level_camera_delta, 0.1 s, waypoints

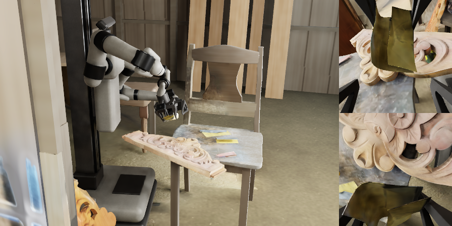R 0 692 1820, 29 96 -2, -94 29 15, 64. L 26 716 1931, -7 26 -96, -94 31 15, 89. Camera 827, 0 34 94, 100 0 0

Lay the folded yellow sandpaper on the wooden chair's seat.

R500500500500500499492 L496510472501500500500
